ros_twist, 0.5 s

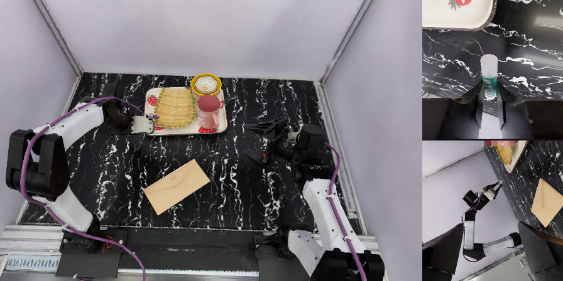R 276 -170 217, 65 68 -34, -40 -7 -91, 87. L 387 275 75, 33 -13 -94, -94 -2 -33, 19. Camera -128 -50 870, 52 -1 -86, 3 -100 2

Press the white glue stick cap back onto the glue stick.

right_twist: {linear: {x: 0.001, y: -0.001, z: 0.000}, angular: {x: 0.00, y: -0.01, z: 0.00}}
right_gripper: {position: 0.087}
left_twist: {linear: {x: -0.053, y: 0.066, z: -0.078}, angular: {x: 0.10, y: 0.32, z: 0.11}}
left_gripper: {position: 0.000}
